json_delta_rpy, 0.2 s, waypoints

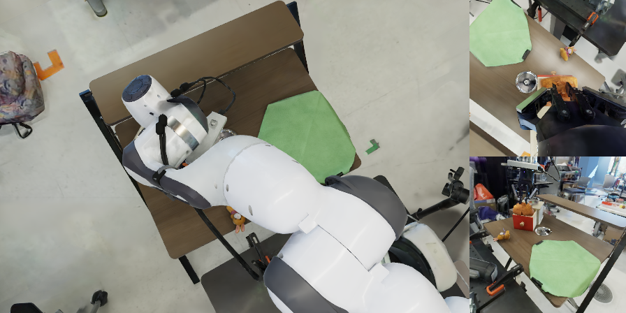R 576 186 149, -30 -18 -94, -62 78 5, 27. Camera 279 238 1197, 25 -13 -96, -45 -89 0

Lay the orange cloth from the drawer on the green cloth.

{"arm": {"position": {"x": -4.8, "y": -18.3, "z": 51.9}, "rotation": {"roll": -1.5, "pitch": -2.5, "yaw": -0.9}, "grip": 0.00}}
